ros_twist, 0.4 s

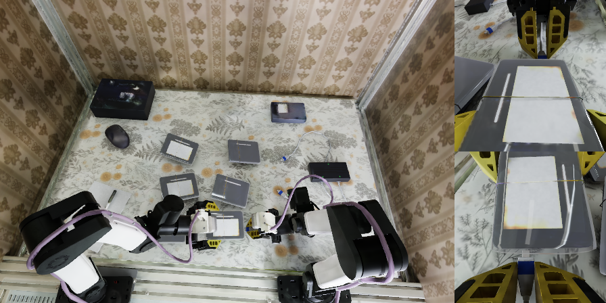R 170 -134 24, 3 87 -50, 99 6 15, 12. L 174 -29 48, 14 -87 -47, -98 -7 -16, 83. Camera -83 -50 884, 53 -1 -85, 0 -100 1

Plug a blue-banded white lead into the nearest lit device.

right_twist: {linear: {x: -0.001, y: 0.001, z: 0.000}, angular: {x: 0.00, y: 0.00, z: 0.00}}
right_gripper: {position: 0.000}
left_twist: {linear: {x: 0.000, y: 0.000, z: 0.000}, angular: {x: 0.00, y: 0.00, z: 0.00}}
left_gripper: {position: 0.043}
